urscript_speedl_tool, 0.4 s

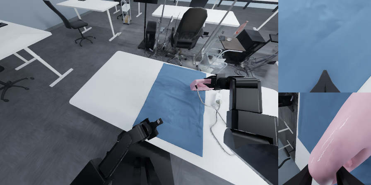R 477 451 360, -20 72 66, 5 68 -73, 34. L 96 545 73, 61 73 31, 44 1 -90, 0. Base. Camera 590, -1 86 51, 100 1 0

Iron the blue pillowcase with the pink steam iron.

speedl(in_tool([0.052, -0.027, 0.091, 0.10, -0.18, 0.26]), a=5) # right
rq_move(255) # right
speedl(in_tool([-0.006, 0.023, 0.032, -0.01, 0.00, -0.01]), a=5) # left
rq_move(255) # left
set_base([0.000, 0.000, 0.000])
